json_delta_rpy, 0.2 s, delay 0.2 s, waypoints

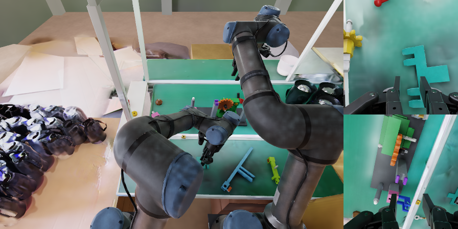R 657 -312 358, -5 18 -98, -96 -27 0, 36. L 320 -146 52, -25 34 -91, 95 -10 -30, 28. Camera -85 -1 914, 65 2 -76, 3 -100 -1

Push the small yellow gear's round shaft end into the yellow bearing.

{"right": {"position": {"x": 0.0, "y": 0.1, "z": 0.2}}, "left": {"position": {"x": -40.2, "y": 20.8, "z": 10.1}, "rotation": {"roll": 5.8, "pitch": 2.5, "yaw": 12.1}}}
